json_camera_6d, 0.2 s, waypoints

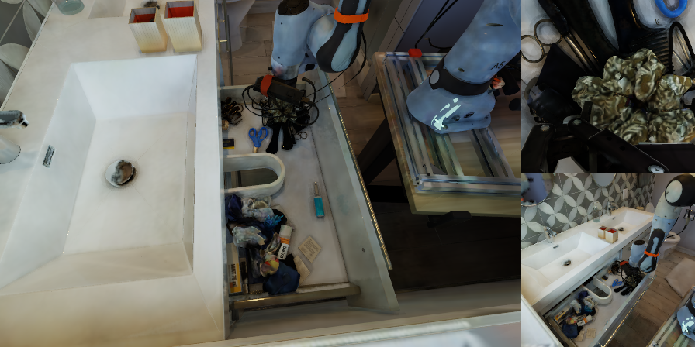R 74 -228 848, 0 45 89, -90 -39 20, 85. Camera 435, 0 -45 -89
{"arm": {"position": [0.074, -0.228, 0.848], "rotation": [-0.441, 0.802, -0.404, -0.897, -0.392, 0.202], "gripper": 0.085}}

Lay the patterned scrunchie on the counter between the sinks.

{"arm": {"position": [0.073, -0.227, 0.849], "rotation": [-0.443, 0.800, -0.404, -0.896, -0.394, 0.203], "gripper": 0.085}}
